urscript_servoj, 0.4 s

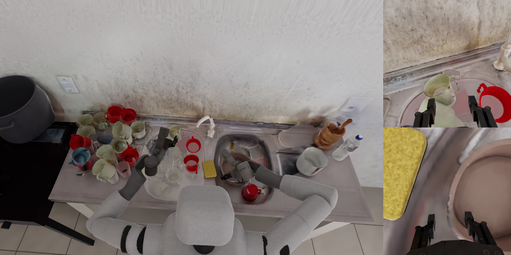R joints 87 52 -114 -108 108 40 -27, 420 -141 95, 30 22 -93, 59 -81 0, 44. L joints -19 45 25 -118 -64 38 30, 545 182 272, 90 -24 -37, -25 -97 0, 49. Camera -117 42 1316, 57 2 -82, 7 -100 2
servoj([1.5209, 0.8991, -1.9860, -1.8774, 1.8853, 0.6954, -0.4737]) # right
rq_move(99) # right
servoj([-0.3356, 0.7914, 0.4389, -2.0656, -1.1240, 0.6712, 0.5225]) # left
rq_move(82) # left

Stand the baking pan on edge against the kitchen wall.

servoj([1.4672, 0.8463, -2.0003, -1.8064, 1.8420, 0.6475, -0.4448]) # right
rq_move(101) # right
rq_move(79) # left
